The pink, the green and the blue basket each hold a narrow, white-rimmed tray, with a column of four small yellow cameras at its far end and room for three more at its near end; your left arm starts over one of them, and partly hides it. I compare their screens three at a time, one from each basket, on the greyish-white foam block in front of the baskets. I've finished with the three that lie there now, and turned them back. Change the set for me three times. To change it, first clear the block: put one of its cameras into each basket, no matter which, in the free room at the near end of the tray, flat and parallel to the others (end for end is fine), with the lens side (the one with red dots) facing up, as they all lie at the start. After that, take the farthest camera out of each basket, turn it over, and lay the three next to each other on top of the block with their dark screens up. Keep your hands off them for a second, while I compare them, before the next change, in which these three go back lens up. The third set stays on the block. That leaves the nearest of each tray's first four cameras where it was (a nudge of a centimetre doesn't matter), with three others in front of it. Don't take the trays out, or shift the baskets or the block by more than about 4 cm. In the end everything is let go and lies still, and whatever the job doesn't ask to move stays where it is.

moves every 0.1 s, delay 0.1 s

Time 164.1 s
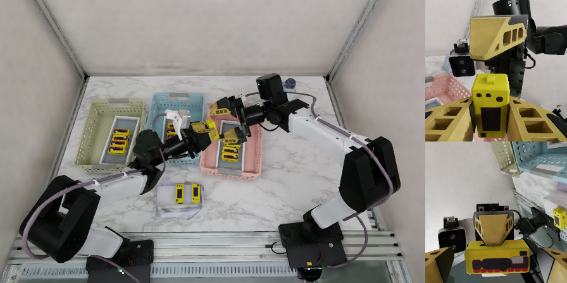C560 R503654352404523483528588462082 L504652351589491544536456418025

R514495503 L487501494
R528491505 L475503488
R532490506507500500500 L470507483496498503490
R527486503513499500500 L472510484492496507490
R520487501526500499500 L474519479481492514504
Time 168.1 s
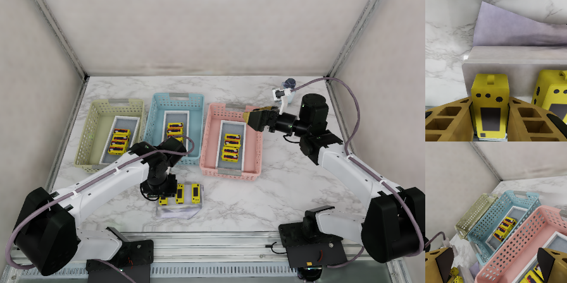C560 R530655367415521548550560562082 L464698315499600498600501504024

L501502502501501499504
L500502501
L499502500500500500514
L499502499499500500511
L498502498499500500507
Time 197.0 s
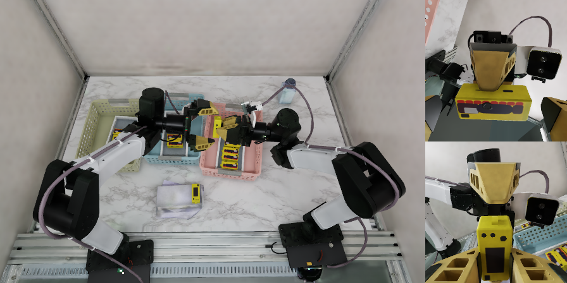C560 R505652350400492504500544590025 L507652351599511499511411545093

hold
hold
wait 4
R500501500499500499490
hold
R500501500499501499504
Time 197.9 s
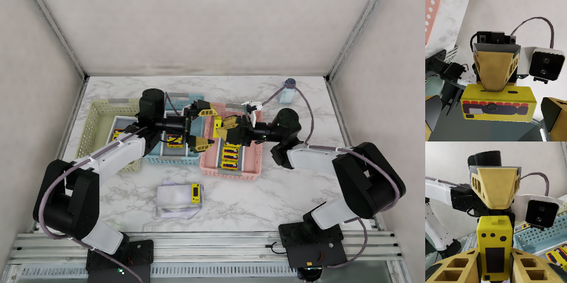C560 R505652350400492504500545590025 L506653350599511498511412546093

hold
hold
R500501500500500500490
hold
R499500500501500500504
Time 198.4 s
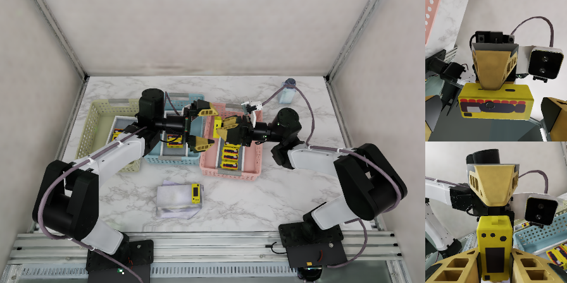C560 R505652350400492504500546589025 L506652350599511498511411545093

R499501500
hold
R500500500500500500490 L500501500500500500460
L500501500500500500460
R500500500500500500504 L500501500500500500478
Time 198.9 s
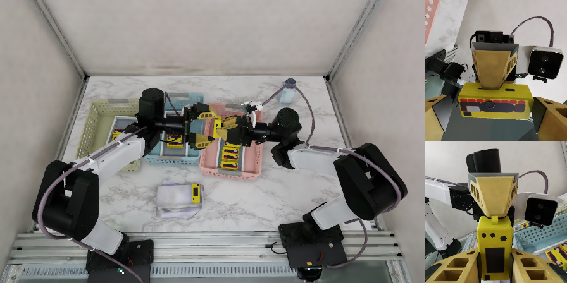C560 R505652350400493504500545589025 L506652350599511499511411545067

R500499502 L500502500499500501492
R500499502501501501490 L500501500499500501492
R500499502 L500501500499500501492
R500499501500501501527
R500499501500501501527
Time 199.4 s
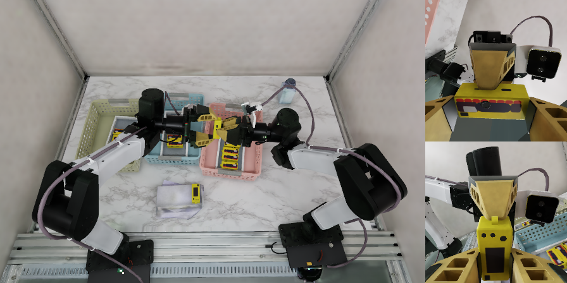C560 R505652350400493503500545589029 L506652350599511499511411545060

R500499502500501501518
hold
L501497502
R499502501 L501497502
R514504500 L486495502
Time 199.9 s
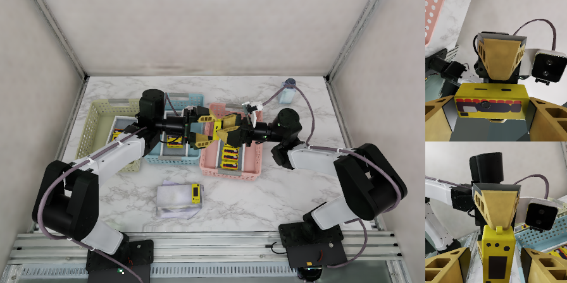C560 R505651350400492504500544590050 L506653350599512498512413547060

R528506499 L472493502
R525508494496501495494 L468497502504501504490
R514503485495501491494 L470501504506501509490
R495505471489504482500 L474512504511504521490
R484518466481509473500 L472526504512505532490
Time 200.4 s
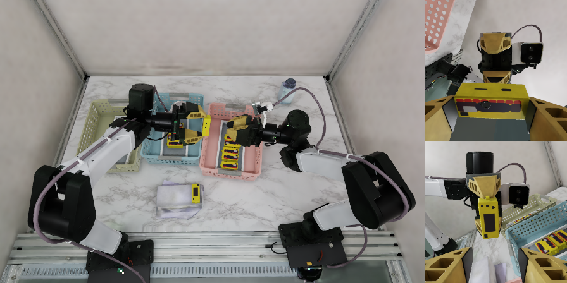C560 R512653351401496512508548587045 L498650352598517500516410540060

R476534465472516463500 L466546507513503544490
R476544471467522456500 L459566507512502553490
R480550472465527450500 L454573505511501558490
R487552471465529447500 L451569508513501560490
R493552473466532447500 L450563512516502560490
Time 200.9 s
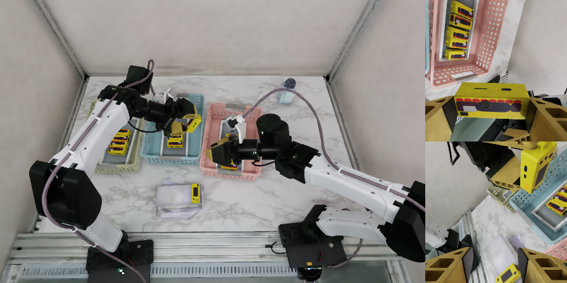C560 R498658333409537518539562569045 L487658358579561510559421516060

R497555474466533446500 L450559515517502560490
R501551471468532447500 L453555517515501555490
R504543468469531449500 L454552518514500551490
R510539470474527454500 L461561514505500541490
R515539471477524458500 L469568512497500533490
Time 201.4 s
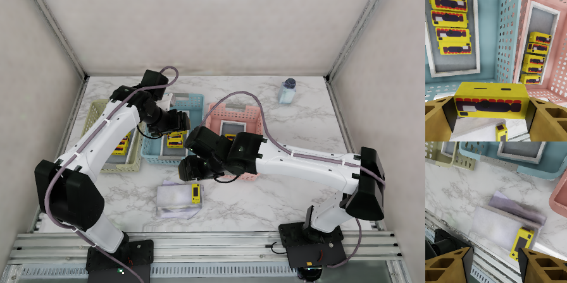C560 R485673322452587515586543527045 L474673361531592525595469499060

R523545478483517463500 L479575511490499525490
R524548483487511467500 L485581507485499520490
R523533488491506476500 L490565502487499514490
R519516490494503484500 L492547499491499510490
R515500492497502491500 L493527499495499507490
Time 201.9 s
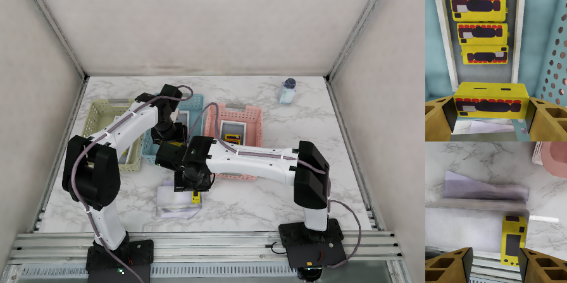C560 R486690318487599504599513505045 L469695363509599513600491500060

R511494493498501494500 L494519499497499506490
R511495493498500494500 L494519498497499506490
R511495493498500494500 L494519498497499506490
R511496493498500494500 L494519498497499506490
R511500494498500494500 L494519497496499506490
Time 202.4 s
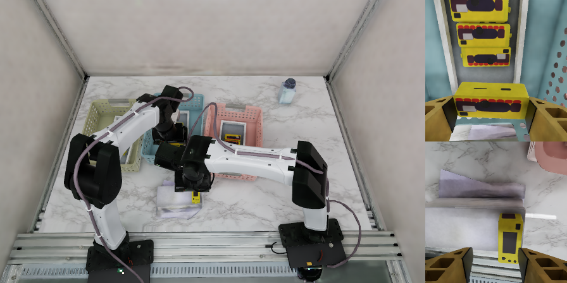C560 R486689317489599503599511504045 L469697364508599513600492500060

R510502496498500495500 L495517496496499505490
R507503498499500496500 L496512496497499504490
R503502499 L497506497
R501502499
hold
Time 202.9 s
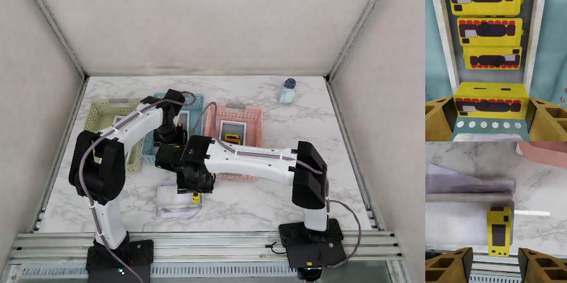C560 R489689316494600501600506504045 L467701363503599510600497500060

hold
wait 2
R499505501500500499500 L500503499498499500490
R500508501 L500507498497499501490
R500512501499499497500 L500512497495499501490
R500514501499499497500 L501514497494499502490
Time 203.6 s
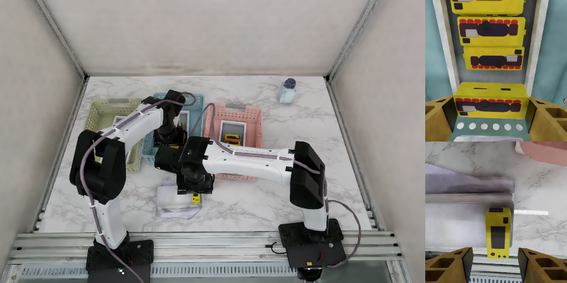C560 R489691315495600501600505504045 L467702363502600509600498500060

R501517501499499496500 L501513497494499502490
R501516501499499496500 L502512499494499502490
R501513501 L502509500495499502490
R500510501499499498500 L502506500495499502490
R500506501 L501500500497500501490
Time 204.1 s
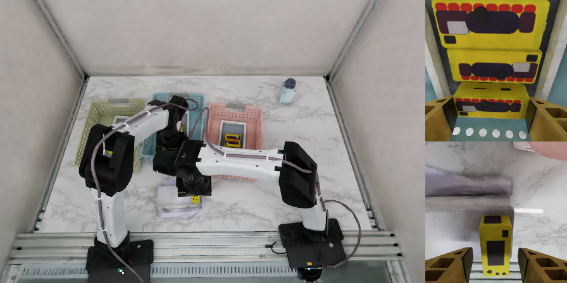C560 R489696315501600499600499504045 L467710361499600501600501501060

R500504501 L501497500
R500502501 L501497501
L501497501
L501497501
L501497500
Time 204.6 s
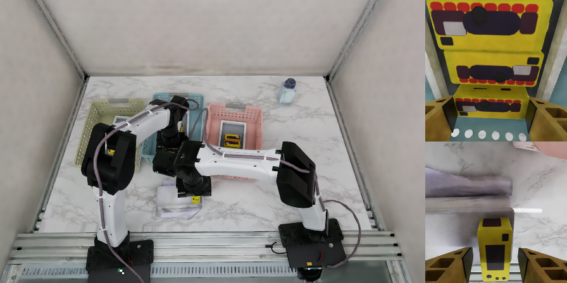C560 R490697315502600499600498504045 L467711361498600500600502501060

L501497500
L500497499
L500498499
hold
hold
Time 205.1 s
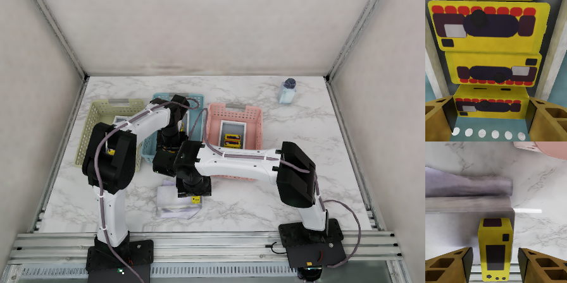C560 R489697315502600499600498505045 L467710362498600499600502501060

hold
R500501500500500500473 L501499500500500500514
R501501499500500500473 L501499500500500500513
R501501499500500500486 L501499500500500500510
R501501500500500500493
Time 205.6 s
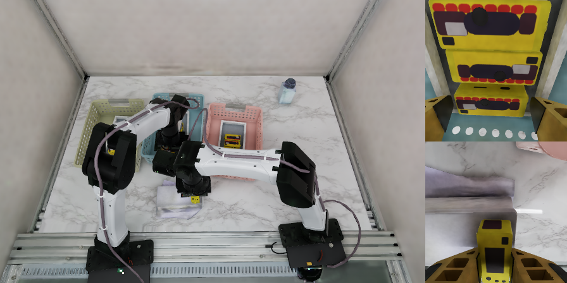C560 R489697315501600499600499505025 L467710361497600499600503501072

R501500500500501500493
R501500500500501500493
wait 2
R500481500501500505490 L500481502505500498500
R500463500503500511490 L501463503510500495500
R501443503506498519504 L502435506518499492500
R500426506509497526500 L502410507526499489500
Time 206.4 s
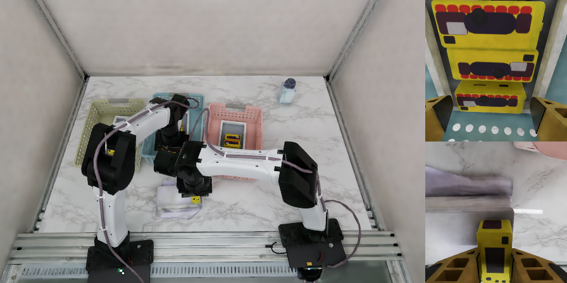C560 R490695315499600500600501505025 L467707362499600502600501501072

R501429516515492533490 L504409505523498485500
R502442525519488535490 L505422502517497482500
R505457536525483538504 L512447500504494473521
R499458544530479543500 L519461499496492464521
R494452547534475548500 L524462498490490454511
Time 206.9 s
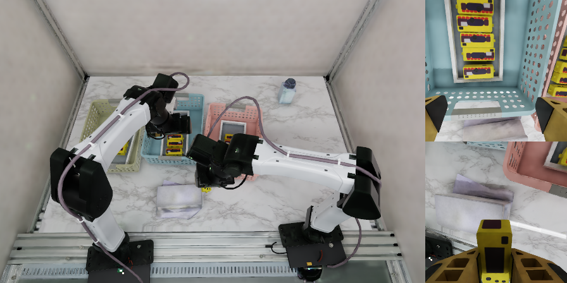C560 R499679320465593513593532518025 L471679363519596522598481502087

R487441547537472553490 L531456498488490447500
R483433544539469555490 L537450498488491442500
R484428541541468556504 L540446498488491439500
R486422537543466556500 L541445499489491438500
R489417533546465557500 L539445498489491437500
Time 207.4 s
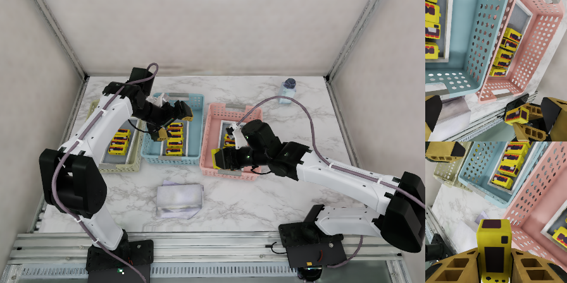C560 R506676339423558526562561549025 L479670363567574511569433528093

R491415525546466554490 L536442498491493441500
R494421518545468549490 L533437500495494445500
R498433506538474539504 L535439494500501457500
R501441499532480530500 L540443485504506466500
R502449491526484521490 L535451481507508475500
